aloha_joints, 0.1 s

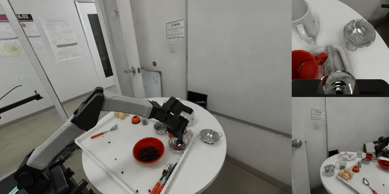R joints -25 150 120 -21 -6 -9, 555 -250 81, 61 -16 -78, -24 -97 1, 13. Camera 135 -518 575, 59 68 -44, 69 -70 -15
[-0.442, 2.620, 2.096, -0.374, -0.110, -0.165, 0.17]

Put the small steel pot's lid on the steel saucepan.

[-0.431, 2.681, 2.173, -0.445, -0.110, -0.162, 0.00]
